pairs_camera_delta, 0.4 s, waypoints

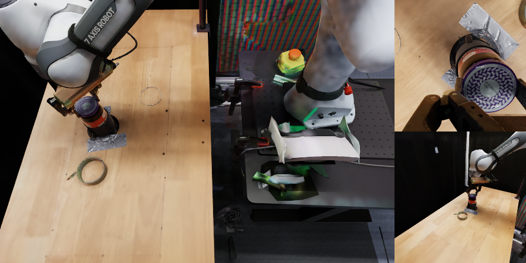R -319 -71 729, 1 47 88, -63 69 -36, 67. Camera 745, -1 -45 -89

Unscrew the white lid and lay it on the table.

position x=+3 y=+2 z=+4 rotation rx=-0.1 ry=-25.8 rz=-49.6 grip=-39
